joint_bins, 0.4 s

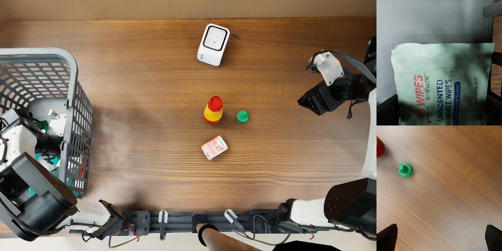R joints -20 92 90 -75 -21 -53, 331 -308 239, 33 26 -91, 60 -80 -1, 83. L joints 42 96 55 -49 14 45, 234 400 58, 17 -19 -97, -10 -98 18, 66. Camera 27 34 908, 31 0 -95, -1 -100 0

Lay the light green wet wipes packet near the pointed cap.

128 128 128 128 128 128 205 126 108 186 71 123 124 154
